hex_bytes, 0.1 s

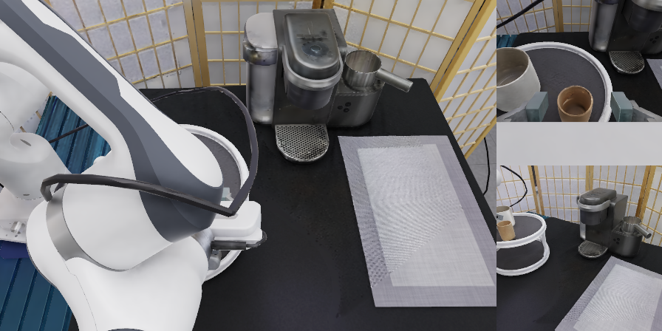R -79 493 295, 5 56 83, 100 -4 -3, 72. Camera 785, 0 81 58, 100 0 0

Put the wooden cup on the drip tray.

7F8800800800800800004
